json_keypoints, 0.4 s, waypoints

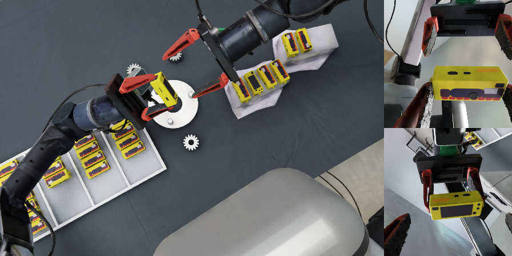R 388 -89 342, 7 94 -33, -77 -16 -62, 85. L 388 -35 329, -36 -78 51, 74 9 67, 60. Camera 217 8 919, 15 -10 -98, -55 -84 0
{"right": {"points": [379.0, -202.5, 381.5, 428.0, -81.2, 374.9, 347.1, -97.6, 309.9]}, "left": {"points": [431.8, 58.2, 267.3, 417.6, -31.4, 355.4, 358.6, -39.0, 301.7]}}

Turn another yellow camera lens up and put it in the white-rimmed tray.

{"right": {"points": [363.8, -221.9, 426.1, 424.5, -108.7, 398.9, 333.7, -123.2, 345.0]}, "left": {"points": [460.9, 96.8, 344.5, 418.9, -12.5, 387.2, 381.3, 1.6, 333.4]}}
